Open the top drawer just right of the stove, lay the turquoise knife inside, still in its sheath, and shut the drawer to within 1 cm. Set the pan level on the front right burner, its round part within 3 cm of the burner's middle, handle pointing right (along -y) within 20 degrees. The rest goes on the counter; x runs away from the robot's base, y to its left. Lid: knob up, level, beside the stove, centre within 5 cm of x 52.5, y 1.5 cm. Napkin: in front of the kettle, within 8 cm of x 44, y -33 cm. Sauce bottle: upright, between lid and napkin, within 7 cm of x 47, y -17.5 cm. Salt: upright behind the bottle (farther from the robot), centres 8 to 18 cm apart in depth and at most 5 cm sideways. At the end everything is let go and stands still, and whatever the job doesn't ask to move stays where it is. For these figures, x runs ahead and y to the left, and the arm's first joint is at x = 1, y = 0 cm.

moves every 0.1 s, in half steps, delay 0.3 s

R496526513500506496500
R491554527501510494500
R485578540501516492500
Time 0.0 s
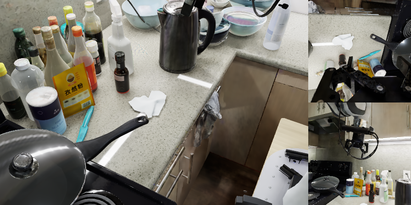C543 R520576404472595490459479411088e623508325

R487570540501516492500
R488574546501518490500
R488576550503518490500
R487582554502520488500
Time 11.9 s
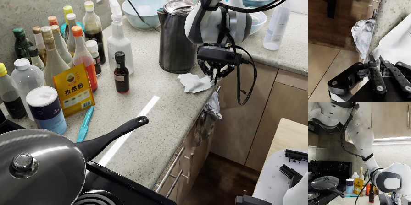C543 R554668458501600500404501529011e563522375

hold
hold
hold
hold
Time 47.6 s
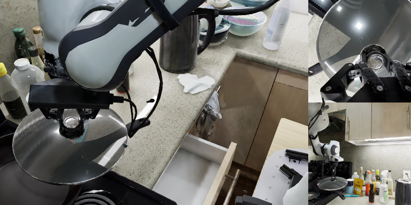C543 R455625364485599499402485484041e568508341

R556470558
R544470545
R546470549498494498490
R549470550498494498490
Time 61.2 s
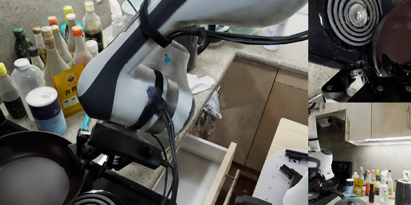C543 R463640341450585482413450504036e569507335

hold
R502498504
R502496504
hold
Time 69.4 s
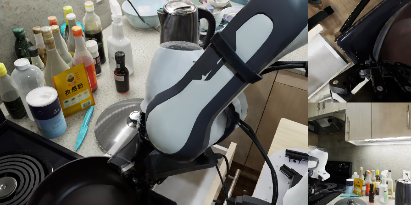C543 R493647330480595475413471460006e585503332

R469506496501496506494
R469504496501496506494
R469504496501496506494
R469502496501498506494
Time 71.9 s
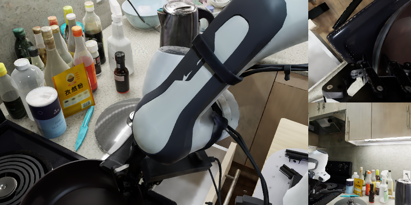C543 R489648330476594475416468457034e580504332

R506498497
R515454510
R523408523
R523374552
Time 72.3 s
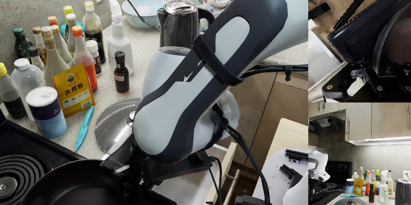C543 R489649330477594475416468456034e582504332

R519356574502502504500
R509382588506502503500
R497416591510500501500
R483446589510498499500
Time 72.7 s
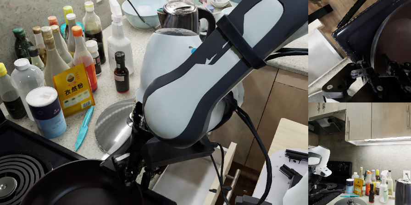C543 R491636335479595475416470456034e592503331

R476472565508498497500
R468482568506498497500
R465486575505496495500
R461486588507496495500
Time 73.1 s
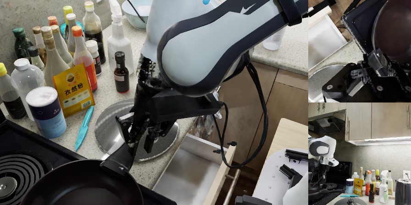C543 R492624348478596480416471453034e602503329

R463492573505496495500
R463496577506494497500
R464500583506492497500
R464500595508490497500
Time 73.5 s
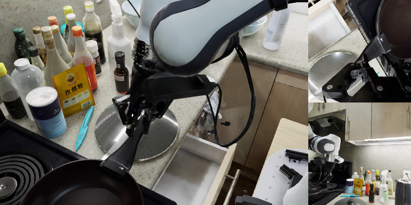C543 R489622359480597485416475452034e600503330

R466500579506492497500
R466504581506492497500
R464506585506490497500
R466506595508490497500
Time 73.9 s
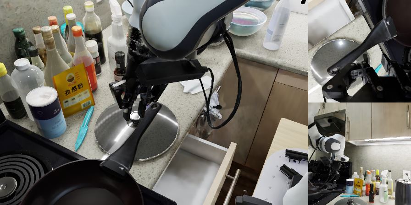C543 R487621371481598489416478450034e595503332

R467508579506490497500
R468510583506490497513
R466510587507490495513
R466510597507490495511
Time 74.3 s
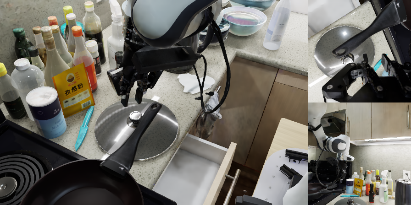C543 R485620382483598493417481447034e590503335

R468510581506492497500
R468512585506492497505
R467514589508490497505
R466514599508490497505
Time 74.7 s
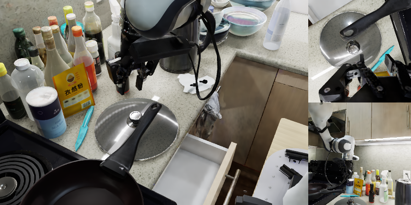C543 R484621394484599497418485445047e585504339

R468512583506490497500
R468514585506490497500
R467514589508490497500
R466514599510490497500
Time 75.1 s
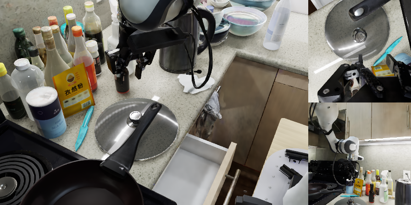C543 R482621406486599501419489443053e579505344

R468512583508490497500
R466514587508490497500
R465514591508490497500
R466514597508490497500
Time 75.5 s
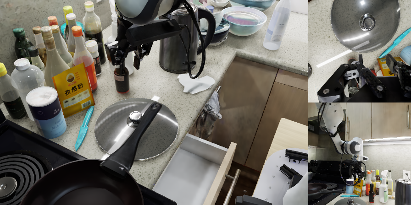C543 R481622417487599505420493441053e575507348

R468514585506490497500
R469516578506490497500
R470514568506490497500
R471514560504492500500
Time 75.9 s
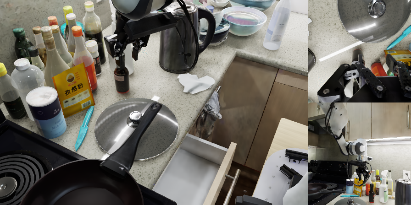C543 R479623429488599509421496439053e570509353

R472512554504492500500
R473512546504492500500
R475510539504492500500
R476510535502492500500
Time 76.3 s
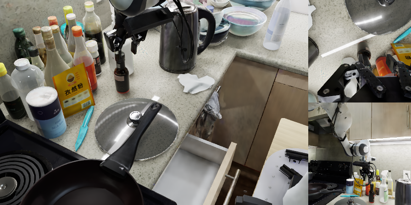C543 R478623437489599511422498438053e566512356

R478510533502492500500
R478510533502492498500
R480510533502494498500
R479510527502494500500
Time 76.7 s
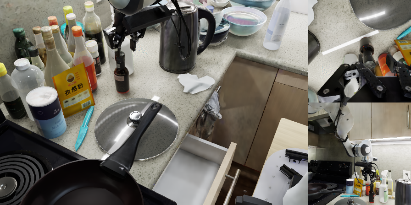C543 R477624441489599513422499437053e565513358

R480510521500494500500
R482510514500494500500
R481510512500494500500
R483508510500494500500
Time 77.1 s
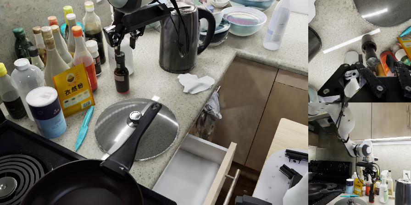C543 R476624443490599513422500437053e563514359

R483508510500494500500
R485508508
R489506505
R492504501
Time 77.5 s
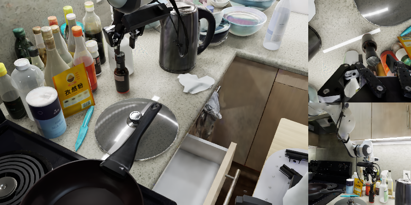C543 R476624444489599514423501436053e563515360

R496500499
R498498496
R500498496
R500498496
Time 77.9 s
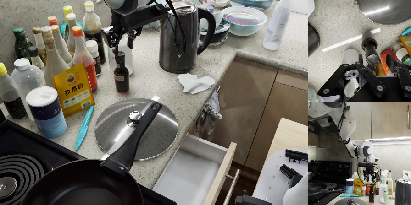C543 R474625446490599514424501435053e561516361

R501498496
R501498496
R501498496
R501498496
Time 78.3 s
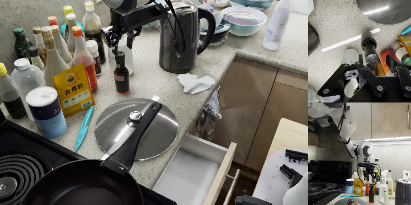C543 R474625445489599513424500435053e561516361

R501498496
R501498496
R502498498
R502498498
R502498498
R502498498
R502498498
R502498498
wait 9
R495520507
R490534513
R484546518
R481546523
R477546525
